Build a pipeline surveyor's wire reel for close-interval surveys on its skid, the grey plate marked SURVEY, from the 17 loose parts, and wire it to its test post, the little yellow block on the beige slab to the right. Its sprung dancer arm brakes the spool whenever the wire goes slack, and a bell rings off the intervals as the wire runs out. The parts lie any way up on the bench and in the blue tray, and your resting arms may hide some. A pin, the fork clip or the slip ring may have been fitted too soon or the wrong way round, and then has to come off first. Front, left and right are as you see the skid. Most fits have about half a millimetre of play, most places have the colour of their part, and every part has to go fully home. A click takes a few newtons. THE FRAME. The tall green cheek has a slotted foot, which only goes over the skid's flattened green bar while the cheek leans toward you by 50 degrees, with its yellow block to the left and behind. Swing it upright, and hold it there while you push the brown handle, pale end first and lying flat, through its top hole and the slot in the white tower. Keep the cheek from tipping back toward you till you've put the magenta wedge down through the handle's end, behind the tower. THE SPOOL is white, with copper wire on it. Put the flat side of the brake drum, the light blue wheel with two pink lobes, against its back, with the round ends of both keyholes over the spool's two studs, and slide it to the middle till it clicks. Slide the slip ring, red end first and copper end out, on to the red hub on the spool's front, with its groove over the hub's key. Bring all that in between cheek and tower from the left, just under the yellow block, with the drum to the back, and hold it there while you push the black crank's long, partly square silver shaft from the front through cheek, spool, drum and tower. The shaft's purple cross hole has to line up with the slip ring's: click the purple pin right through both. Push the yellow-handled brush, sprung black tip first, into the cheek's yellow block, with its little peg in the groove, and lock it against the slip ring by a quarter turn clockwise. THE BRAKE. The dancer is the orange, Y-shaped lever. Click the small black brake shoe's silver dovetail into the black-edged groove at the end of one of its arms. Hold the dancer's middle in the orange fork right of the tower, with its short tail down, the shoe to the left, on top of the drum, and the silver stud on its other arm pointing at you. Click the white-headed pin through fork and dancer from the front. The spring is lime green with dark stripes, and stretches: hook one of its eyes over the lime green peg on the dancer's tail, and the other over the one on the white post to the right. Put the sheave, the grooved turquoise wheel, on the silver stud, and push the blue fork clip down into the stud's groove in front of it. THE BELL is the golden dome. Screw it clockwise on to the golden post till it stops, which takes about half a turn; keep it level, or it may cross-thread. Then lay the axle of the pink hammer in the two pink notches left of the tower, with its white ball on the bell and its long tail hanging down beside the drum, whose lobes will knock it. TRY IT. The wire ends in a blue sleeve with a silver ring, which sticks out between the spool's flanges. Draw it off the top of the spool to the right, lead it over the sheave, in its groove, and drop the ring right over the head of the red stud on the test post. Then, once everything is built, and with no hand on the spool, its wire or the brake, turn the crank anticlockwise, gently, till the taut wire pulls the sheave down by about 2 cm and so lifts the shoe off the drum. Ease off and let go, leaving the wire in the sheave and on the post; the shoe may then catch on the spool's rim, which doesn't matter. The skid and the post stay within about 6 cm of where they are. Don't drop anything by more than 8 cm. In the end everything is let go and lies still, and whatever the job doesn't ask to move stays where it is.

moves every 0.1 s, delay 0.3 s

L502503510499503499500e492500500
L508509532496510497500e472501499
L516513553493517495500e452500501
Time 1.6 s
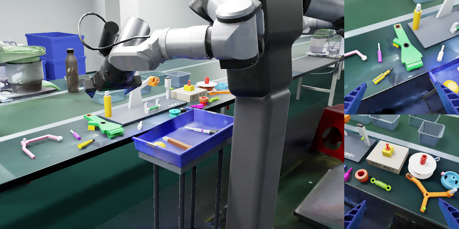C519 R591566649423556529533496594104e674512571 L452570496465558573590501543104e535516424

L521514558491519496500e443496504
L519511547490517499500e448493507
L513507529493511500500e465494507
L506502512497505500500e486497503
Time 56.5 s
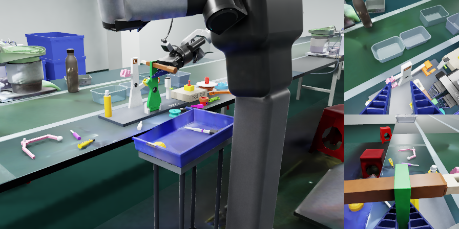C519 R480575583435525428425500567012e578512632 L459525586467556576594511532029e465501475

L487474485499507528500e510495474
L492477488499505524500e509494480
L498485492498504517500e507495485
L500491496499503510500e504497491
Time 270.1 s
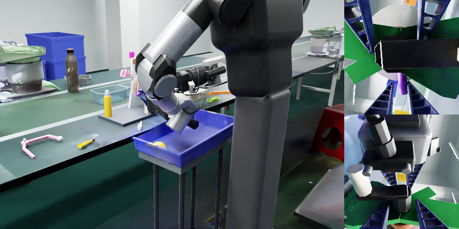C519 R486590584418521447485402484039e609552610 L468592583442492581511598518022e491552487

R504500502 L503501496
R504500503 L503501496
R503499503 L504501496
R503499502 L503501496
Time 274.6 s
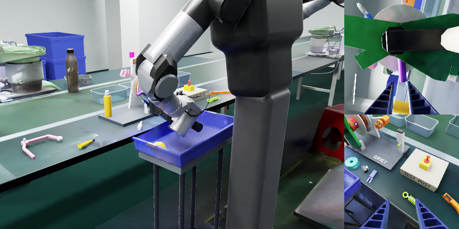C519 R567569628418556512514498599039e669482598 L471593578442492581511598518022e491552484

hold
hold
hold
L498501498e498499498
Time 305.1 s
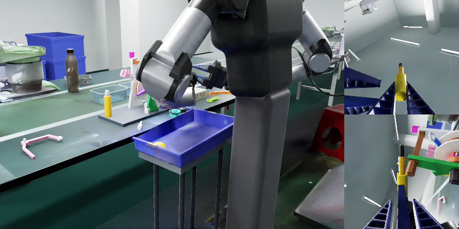C519 R521566580404471505473594518032e646552570 L515563585510484598404471505016e497547459

R504502501
R502502501
R501502500
hold
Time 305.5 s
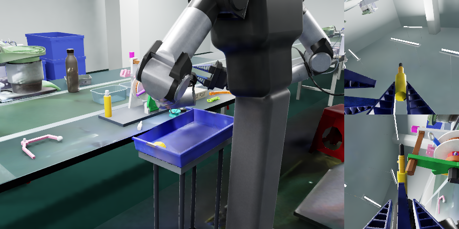C519 R522566580404471505472594518032e647552570 L515563585510484598404471505016e497547459

hold
R501501501500499499500e501499504
R502502502500494498500e503497516
R503502504500489496500e505495532
R504503508502485494500e505490545
R505502512503483491500e504484555
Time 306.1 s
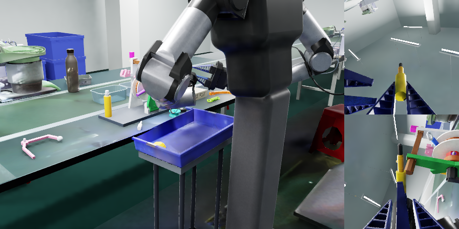C519 R523567580404472503473595517032e648551572 L515563585510484598404471505016e497547459

R505501519504483489500e502477560
R504498524505484487500e499470561
R503496528506486486500e496464558
R503492530506489486500e495460552
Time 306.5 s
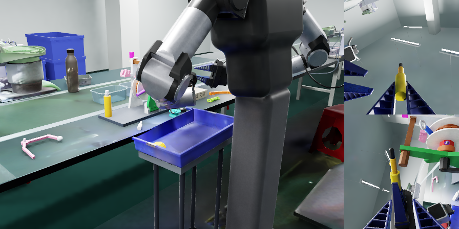C519 R525568584403483482481597513032e649545590 L515563585510484598404471505016e497547459

R502490531506492487500e494460543
R501489528506494489500e494463533
R500490522505497491500e495470523
R500493513504499495500e498481512
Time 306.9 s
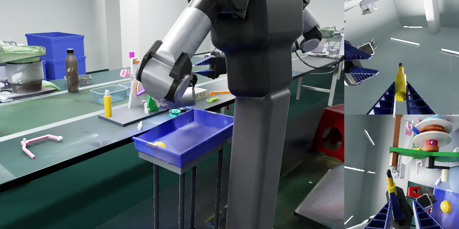C519 R527567596407505464499599516032e648531612 L515563585510484598404471505016e497547459

R500497504e499493505
hold
hold
hold
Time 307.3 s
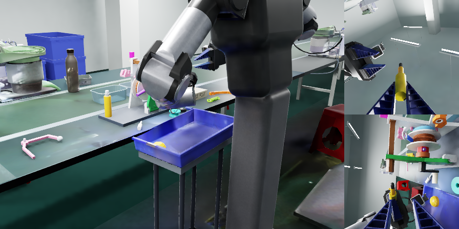C519 R527564603410517461509597523032e647521621 L515563585510484598404471505016e497547459

hold
R498499501e497501502
R492497501500497501500e491506504
R484495502500494501500e482513506
R476494502500493501500e473518508
R469493502500491501500e464519511
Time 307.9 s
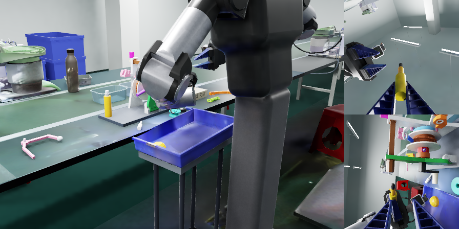C519 R526563603410517460508597523032e645521622 L515563585510484598404471505016e497547459

R465494499500489498500e455519512
R461496497501489495500e447516512
R458497495502489493500e441510512
R458498493503489490500e437504510
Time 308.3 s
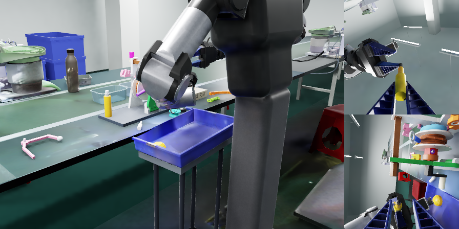C519 R514561603417518447506597523032e630528626 L515563585510484598404471505016e497547459

R460498492504490487500e436498507
R463498492505492486500e440492503
R467498492506494487500e446488500
R474498493505496488500e456487498
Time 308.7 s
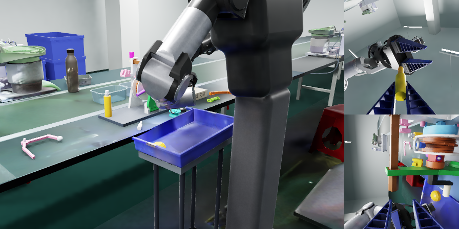C519 R500561600429530437515595528032e610531629 L515563585510484598404471505016e497547459

R482498495504498490500e467489497
R489499497503499494500e481493498
R495500498e492497499
hold
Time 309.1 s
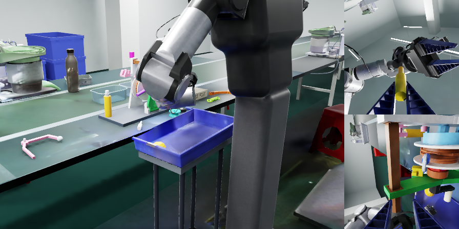C519 R487561597442549435532587537032e589527630 L515563585510484598404471505016e497547459

hold
hold
hold
L491500491e494492494
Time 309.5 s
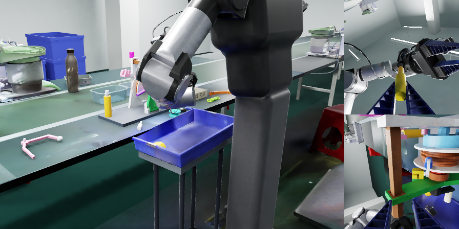C519 R486561597443550435533586538032e586526629 L515563585510484598404471505016e495545457

L471498470e483474483
L459494455e476460475
L467493463e482465481
L486495484e492484492
L498498497
hold
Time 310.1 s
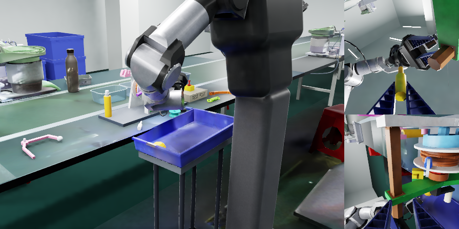C519 R486561597443550435533586538032e586526629 L502561571510484598404471505016e490537452

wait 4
L502499501500502501490e498499502
L506497503500506503490e491496506
L511496505499512506490e483490511
L514496505498517509490e476485516
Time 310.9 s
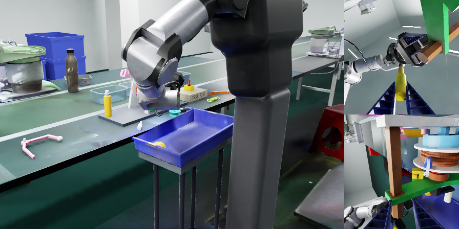C519 R486561597443550435533586538032e586526629 L502560571510484598404471505016e488533451

L513498504497520512490e472479520
L509502502495522515490e471473522
L501506499491522518490e471466522
L490509497489519521490e474460520
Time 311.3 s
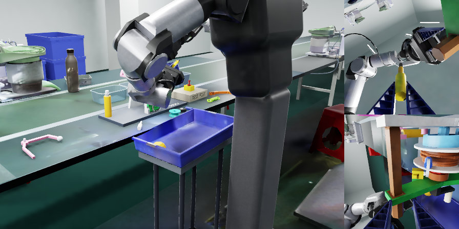C519 R486561597443550435533586538032e586526629 L507559572531488594410464525016e481528456

L478510495487516522490e479457518
L466510493485512522490e484457514
L455507493485507523490e489457510
L450502494487503522490e494461506
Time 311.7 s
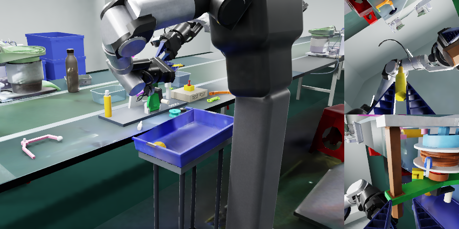C519 R486561597443550435533586538032e586526629 L507562571558512580434450555016e470514464

L449497495489500520490e498466503
L453494495491497516490e500472500
L462493496493497512490e501480499
L477496497496498508490e501489499
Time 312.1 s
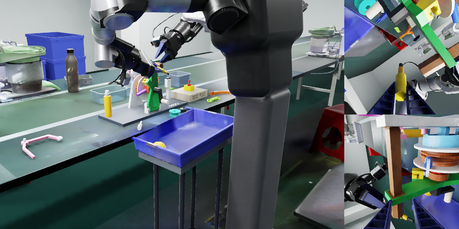C519 R486561597443550435533586538032e586526629 L487564567554550568457447573016e466497468

L490498500499499503490e501495499
L497500499
L499500500
hold
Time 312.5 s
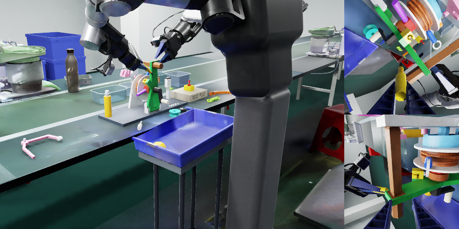C519 R486561597443550435533586538032e586526629 L477562566546560566461447575016e466491468

hold
L497502503499501502490e498501505
L493506511497505505490e494502520
L487510519493509508490e491501537
L481510523491510511490e491498546
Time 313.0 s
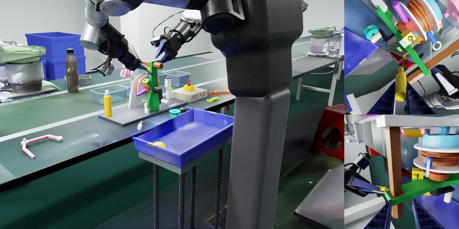C519 R486561597443550435533586538032e586526629 L476563566546561565462448576016e466491471

L478506522491508512490e495494543
L482503515493505510490e498493530
L490500507497502505490e500496512
L497500500
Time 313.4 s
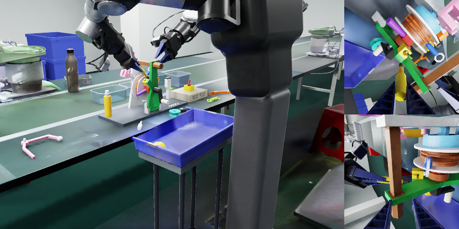C519 R486561597443550435533586538032e586526629 L470567574545574551479454586016e463490483

hold
hold
hold
hold
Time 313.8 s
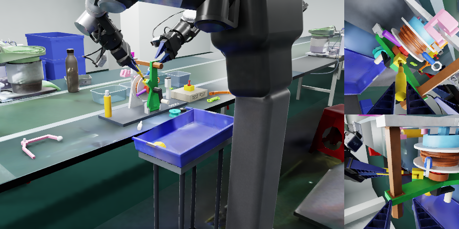C519 R486561597443550435533586538032e586526629 L468567576542577548483455588016e463489489

L500503501
L501504503
L502505503
L501504502
L501504502
L502503502
L501503502
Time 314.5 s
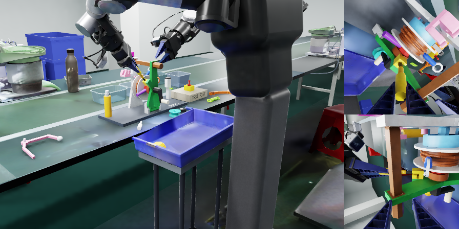C519 R486561597443550435533586538032e586526629 L469568576542577548483455588016e463490489

L501503502
L502504502e500496505
L501504501e500495504
L501503501
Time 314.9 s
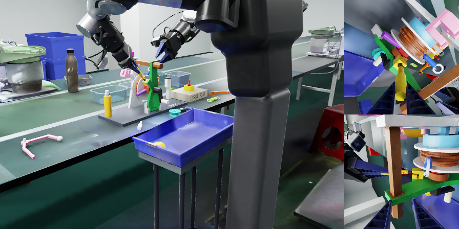C519 R486561597443550435533586538032e586526629 L469569577543577548483455588016e463490490

L502503502
L502502502
L502502501
L501503501
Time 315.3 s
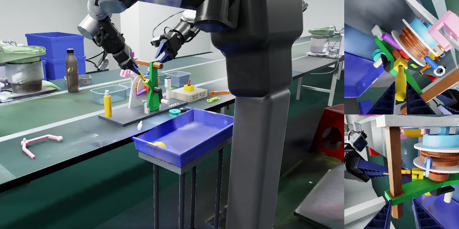C519 R486561597443550435533586538032e586526629 L469571578542577548483455588016e463490491

L502504502
L502503502
L501502501
hold
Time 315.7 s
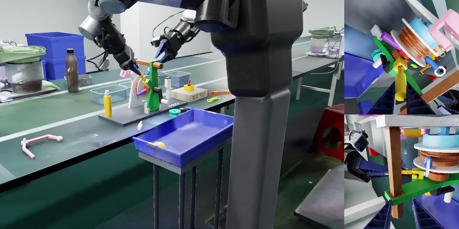C519 R486561597443550435533586538032e586526629 L470571578542577548483455588016e463490492

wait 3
L501502501
L501502501
L501503501
L501503502
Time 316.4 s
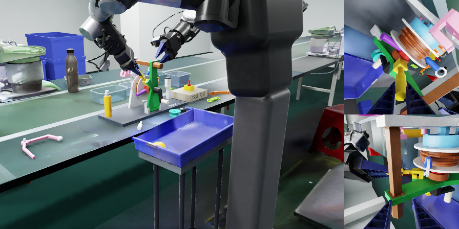C519 R486561597443550435533586538032e586526629 L471572579542577548483455588016e463490492

L501502501
L501502501
L501502501
L501503502
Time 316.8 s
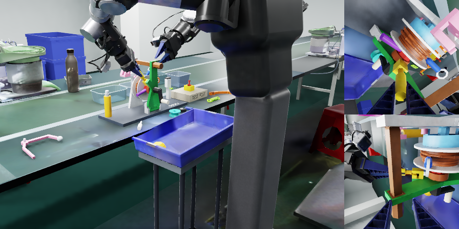C519 R486561597443550435533586538032e586526629 L471573579542577548483455588016e463491493

L501502501
hold
hold
hold
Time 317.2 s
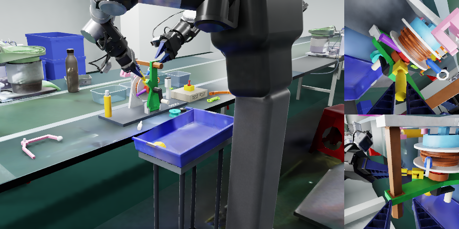C519 R486561597443550435533586538032e586526629 L472574580542577548483455588016e463491493

hold
L500501501
L501502501
L502503502
L502503502
L501502501
L501502501
L501503502
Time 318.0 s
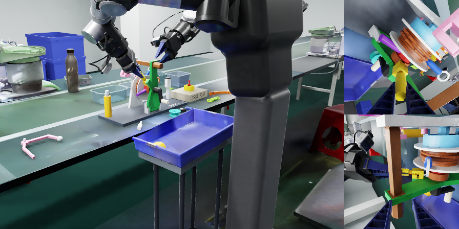C519 R486561597443550435533586538032e586526629 L472575580542577548483455588016e463492494

L502504502
L501503502
L501502501
hold
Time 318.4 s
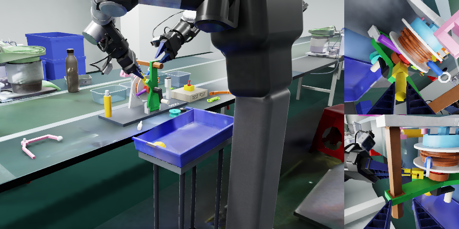C519 R486561597443550435533586538032e586526629 L473576581542577548483455588016e463492494

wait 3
L500500500504507504490
L500500500508513508490
L500500500508515509490
L500500500508515509490
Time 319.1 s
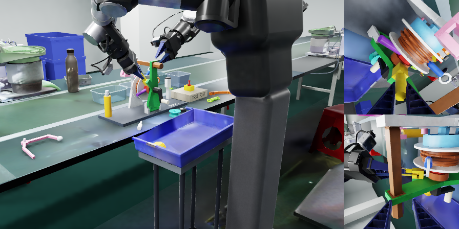C519 R486561597443550435533586538032e586526629 L473576581542577548485454587016e463493495

L500500500508515509490
L500500500508514509490
L500500500509514509490
L500500500509515510490
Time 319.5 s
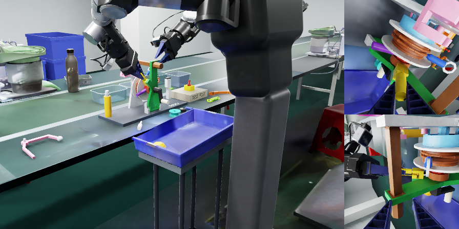C519 R486561597443550435533586538032e586526629 L473576581543577548511443581016e463494494

L500500500508515510490
L500500500508515509490
L500500500508515509490
L500500500508515509490
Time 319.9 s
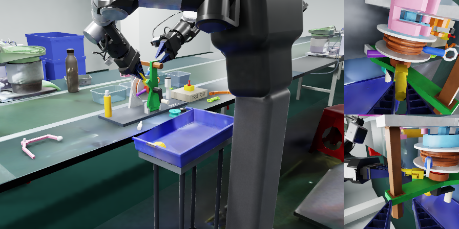C519 R486561597443550435533586538032e586526629 L473576581542577548540436566016e463495494

L500500500508515509490
L500500500508515509490
L500500500508515509490
L500500500508514510490
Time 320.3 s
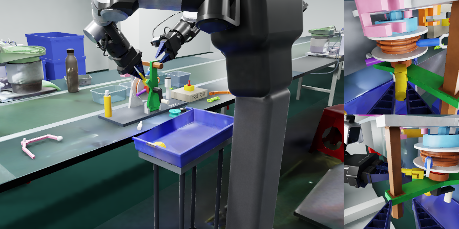C519 R486561597443550435533586538032e586526629 L473576581543577548561436547016e463495494

L500500500509515510490
L500500500509515509490
L500500500508514509490
L500500500508515509490
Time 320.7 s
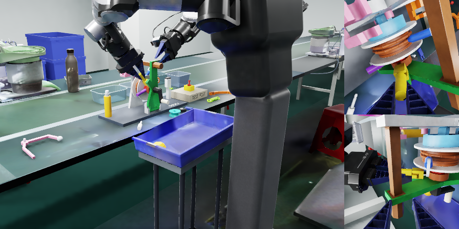C519 R486561597443550435533586538032e586526629 L473576581542577548578442523016e463496493

L500499500508515509490
L500500500508515509490
L500500500505508506490
hold
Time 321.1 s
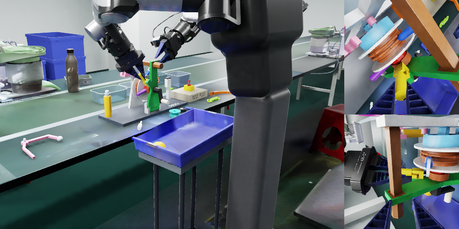C519 R486561597443550435533586538032e586526629 L473576581543577548588452498016e463497492

hold
hold
hold
L500500500500500500514
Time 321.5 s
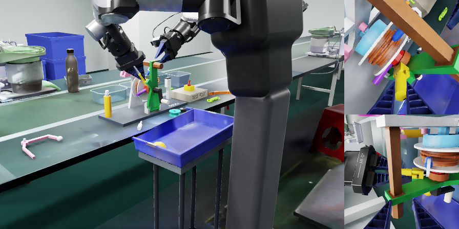C519 R486561597443550435533586538032e586526629 L473576581542577549590457490016e463497492

L500500500500500500510
L500500500500500500507
hold
hold
hold
